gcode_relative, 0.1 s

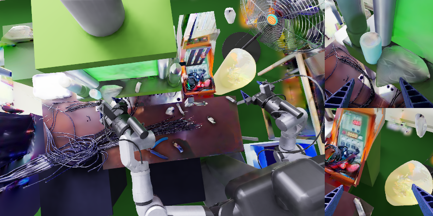R 435 -229 204, 79 10 -60, 13 -99 0, 103. L 609 493 401, 77 31 -56, 36 -93 -2, 71. Camera 407 302 1316, 10 -4 -99, -39 -92 0

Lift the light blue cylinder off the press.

T2 G91 G1 X5.2 Y4.1 Z7.6 A0.3 B-0.4 C-0.2 S70.3
